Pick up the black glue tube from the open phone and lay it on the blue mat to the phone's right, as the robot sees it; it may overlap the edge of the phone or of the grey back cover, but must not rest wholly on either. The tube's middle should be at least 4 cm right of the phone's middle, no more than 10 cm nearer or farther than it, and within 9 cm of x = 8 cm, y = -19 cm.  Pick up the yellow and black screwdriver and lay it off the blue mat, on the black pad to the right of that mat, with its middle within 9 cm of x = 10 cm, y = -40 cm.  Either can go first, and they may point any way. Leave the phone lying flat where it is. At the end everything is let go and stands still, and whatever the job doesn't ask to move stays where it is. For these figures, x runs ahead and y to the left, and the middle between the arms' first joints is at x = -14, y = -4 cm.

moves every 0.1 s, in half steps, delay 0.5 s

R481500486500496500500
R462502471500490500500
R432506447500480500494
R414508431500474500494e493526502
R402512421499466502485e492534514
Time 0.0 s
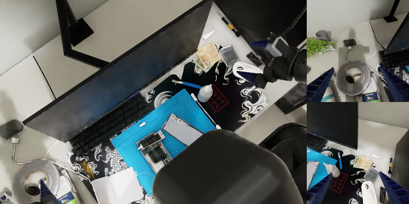C575 R570721344428557540549500587104e639665254 L411721249466555576592502539104e471697145

R396514422500462503487
R400522420500458500482
R402526421500458500488
R405532424500458500483e483540572
R403536422499456502488e473550580
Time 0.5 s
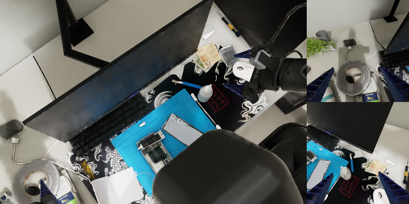C575 R555723332423557529535500594096e639668255 L411721249466555576592502539104e471697145

R414538431500460493485
R429540442502466481491
R438534446506468472489
R446532452508472466492
R450530457512474464490
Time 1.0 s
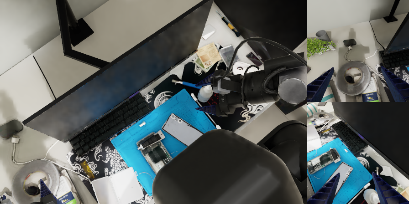C575 R530730312418558499498499600069e635675271 L411721249466555576592502539104e471697145

R450530460515476464493
R450528460515478464500
R453532462516478462500
R452538461519478462500
R452544461520480463500
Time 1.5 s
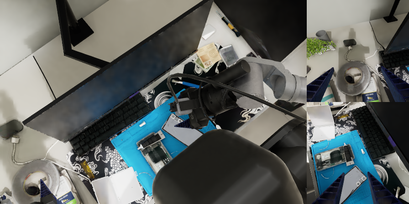C575 R515741299438576481471501596050e619685298 L411721249466555576592502539104e471697145

R458540466516484472500e365492514
R466536475511488478500e399478512
R484520491507492488500
R498506496
hold
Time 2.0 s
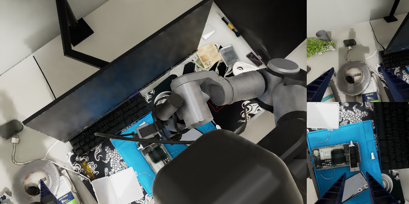C575 R503750289472595486454500589045e581696313 L411721249466555576592502539104e471697145

hold
hold
R500520497
R498542496
R500548493
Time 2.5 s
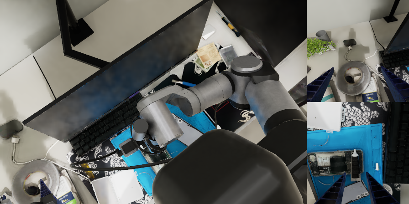C575 R497756285485598491448500585045e562695315 L411721249466555576592502539104e471697145

R500546493e502498501
R499534494e498494506
R500524503
R499512502502500501460
R500504497502500501460
R498500496500500500470
R498500496499500502477
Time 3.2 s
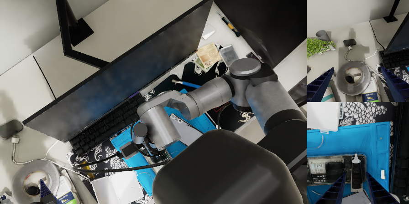C575 R497765284485598491448500585045e563696313 L411721249466555576592502539104e471697145

R500500497500500500477
R500500497500500500477
hold
hold
hold
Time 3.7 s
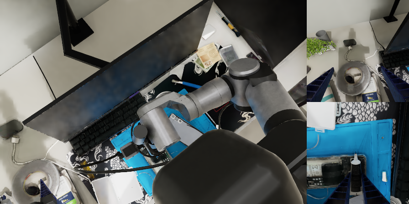C575 R497768284485599492448499585024e563696314 L411721249466555576592502539104e471697145

hold
R502480501
R503458502
R514450521499512502490
R530454533499522502490
R541470536499534502490e548474526
R540482530499542502490e552476521
R548494539500542500490
R551498546499542502490
R562504567502538501490
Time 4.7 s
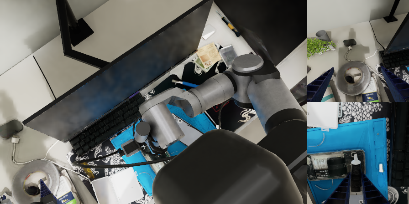C575 R499760286485599492453500588024e565694316 L411721249466555576592502539104e471697145

R572508584502530501490
R567522580501522498490
R557532570501514498490
R535540544500506500490
R519544524
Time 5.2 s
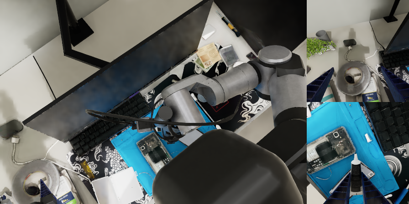C575 R512758297483598497489501599024e580689319 L411721249466555576592502539104e471697145

R506534505
R503524500
R500512500
R502504501
hold
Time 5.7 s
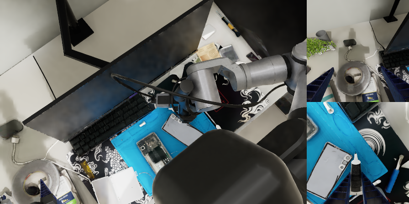C575 R525765313482598501503500600024e597683319 L411721249466555576592502539104e471697145

hold
R502502501500500500514
R502502501500500500513
R502500501501500498511
hold
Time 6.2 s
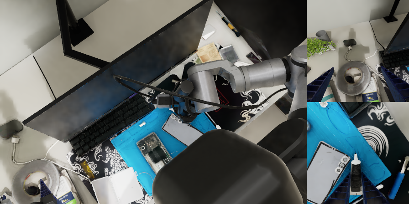C575 R526769313482598501503500600024e597685317 L411721249466555576592502539104e471697145

hold
hold
hold
hold
hold
hold
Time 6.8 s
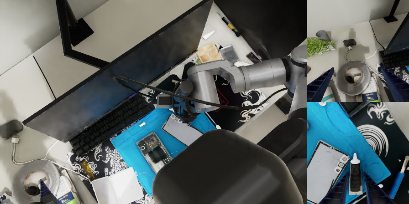C575 R526769313483599501503500600035e597684318 L411721249466555576592502539104e471697145

hold
R500476500
R502450501
R508412516505498504500
R515388524508496503500
R526378535510492503500
R533378542515490504500
R545386556519488504500e562400491
R553396562521486506500e572380471
R570430577525486504492
R583462590530482503492
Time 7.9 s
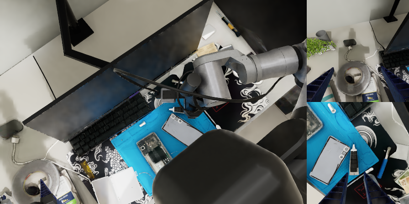C575 R530750315483598502501498600035e602673321 L411721249466555576592502539104e471697145

R590504590533482500485
R600530600537478498489e462362454
R610558597535480494486e500474483
R596570592535484494491
R572578591536486495486
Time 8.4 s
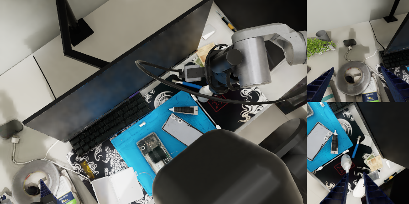C575 R543726332477596518490479597031e617641315 L411721249466555576592502539104e471697145

R563584600538484493490
R555584606534488491500
R548578609530492490500
R525562616521496488500
R513556622511498486500
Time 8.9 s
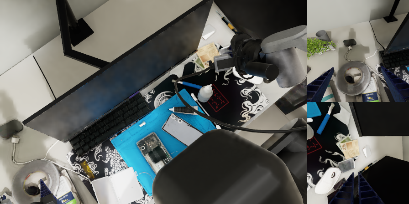C575 R563735357473585544474449582006e616622309 L411721249466555576592502539104e471697145

R488532619499504484500
R491512576497506488500
R476504579494506488500
R490514553491506488500
R480498553495510484500
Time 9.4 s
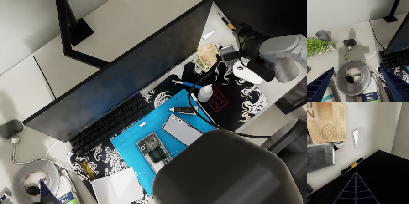C575 R572755384474574562460434563000e620650314 L411721249466555576592502539104e471697145

R488508546489516472500e423538532
R480500533493510482500e448528519
R495492516
R508496506
R503498502
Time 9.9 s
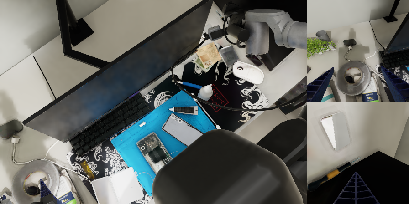C575 R569761403487581558456443569000e608660322 L411721249466555576592502539104e471697145

hold
hold
hold
R500512510
R500526517500500503500
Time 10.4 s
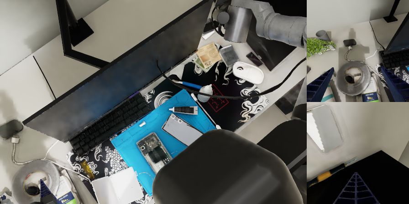C575 R566761407499584555454451574000e598665326 L411721249466555576592502539104e471697145

R498534513
R506534509
R505528504
R502520501
R498512499
R495508494496500502500
R490504490492506511500
R484500488490510517500
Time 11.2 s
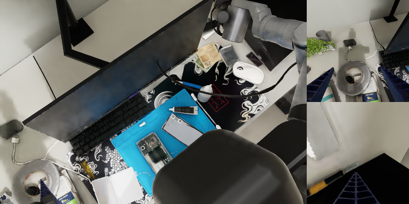C575 R566767411498583555455450574000e595669326 L411721249466555576592502539104e471697145

R483496490488514519500
R478498489487518520500
R482496491490516517500
R484498491489514514500
R489500492493512510500
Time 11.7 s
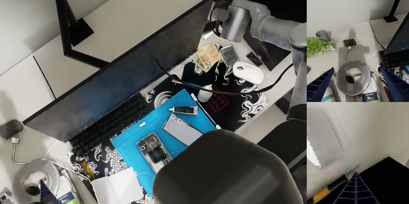C575 R565770409495586551460451578000e594671326 L411721249466555576592502539104e471697145

R491498496495508506500
R491500496
R494500501
hold
hold
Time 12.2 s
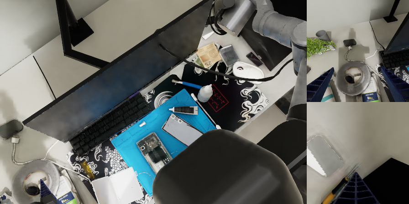C575 R561770406488589543479455587000e594670326 L411721249466555576592502539104e471697145

hold
hold
hold
hold
hold
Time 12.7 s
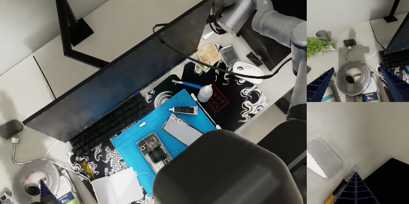C575 R560770405487590542482456588000e593670326 L411721249466555576592502539104e471697145

R496500495497504500500
R494500488495510504500
R491498488496510505500
R493500490498508503500
R513498500506496495500
R528496506512484487500
R550500493517474478500
R558500486522470474500
R557506468518472476500
R550506457516476479500
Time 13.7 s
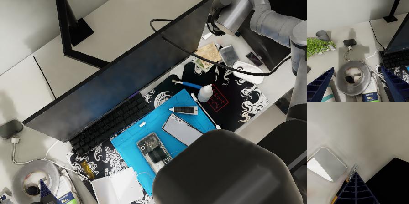C575 R558770403488590541488458590000e594669326 L411721249466555576592502539104e471697145

R541506456510484487500
R531506458502490497500
R516502472500492503500
R503502480498494506500
R488500483496494509500
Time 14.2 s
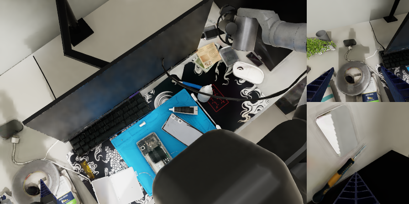C575 R571768402495583555460448575000e603666323 L411721249466555576592502539104e471697145

R481500486493492512500
R478500486494492515500
R481502488495492514500
R484502491494494511500
R486500495494494511500
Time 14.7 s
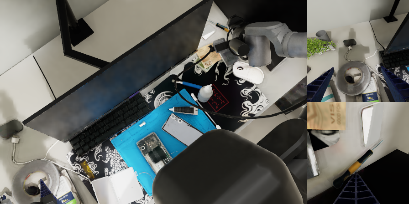C575 R576769394490582556453446570000e610663320 L411721249466555576592502539104e471697145

R492500497497496508500
R498500499
hold
hold
hold
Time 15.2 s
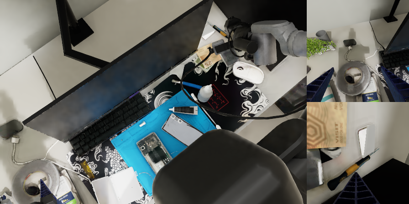C575 R569769391476583551455444570000e612661319 L411721249466555576592502539104e471697145

hold
R513482490500506500500
R524464481501514498500
R530470473503530500500
R529486464502540504500
R524496461497540510500
R521496466493540512500
R512494471490538517514
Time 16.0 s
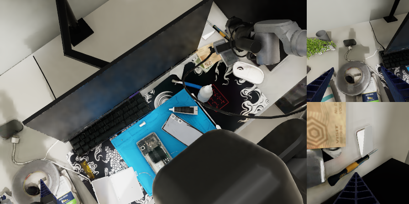C575 R571767390476583551458444572000e613659318 L411721249466555576592502539104e471697145

R501490476486534522506
R498490483483532522506
R491490488483534522500
R487492500484536521509e499502502
R485494506485536516507e495512504
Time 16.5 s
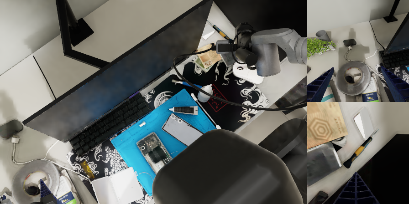C575 R578764381490583555491444583002e617656316 L411721249466555576592502539104e471697145

R483498510483540512511
R479498514483540510508
R473494522481538508509
R474496525480538507505
R473494530482540507500
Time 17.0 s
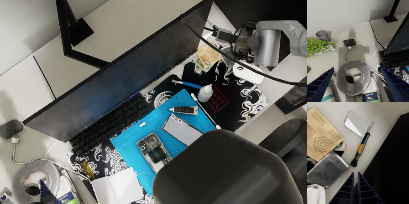C575 R576762377490589544530460587012e617653316 L411721249466555576592502539104e471697145

R476496529484540505500
R484496521490522503500
R494496511
hold
hold
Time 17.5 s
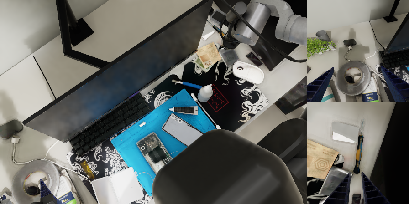C575 R571762380496596529562479575025e610660320 L411721249466555576592502539104e471697145

hold
R498516506
R498530513
R499532514
R502528511
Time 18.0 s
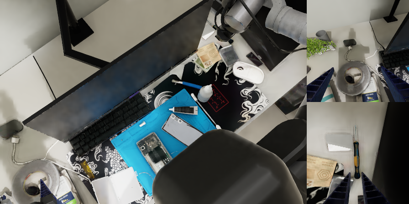C575 R569762383498597524572484567025e604664323 L411721249466555576592502539104e471697145

R500522510
R501518508
R501510506503500500475
R502504501503498500475
R501502498500498500487
R504502498500500500487
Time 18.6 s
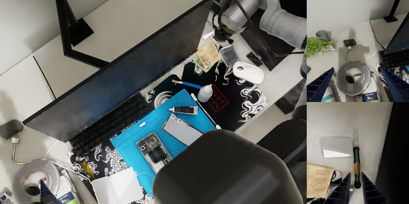C575 R568768386498597524572485567025e600669324 L411721249466555576592502539104e471697145

R504502498500500500487
R504502498
hold
hold
hold
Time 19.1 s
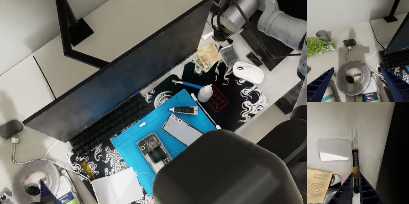C575 R568770387498597525572484568014e599670324 L411721249466555576592502539104e471697145

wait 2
R500490500
R500480500
R494458498
R487444490
R481446466505502504490
R477454440508504506490
R488454406503500510490
R500448387496500512490
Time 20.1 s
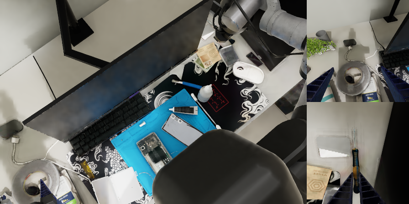C575 R569768386499597524572484568014e601668323 L411721249466555576592502539104e471697145

R514462378492500511490
R515476374490500510490
R516500369487500508490
R511518368488498506490
R509546392490498503490
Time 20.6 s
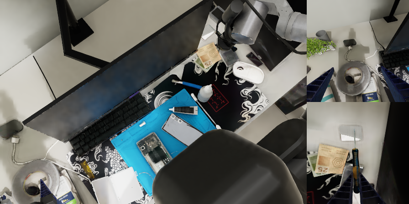C575 R568755370495596526575486564014e612654319 L411721249466555576592502539104e471697145

R501566418492498504490
R496564455495500504490
R497556480e516568492
R497538500e512554491
R496522505
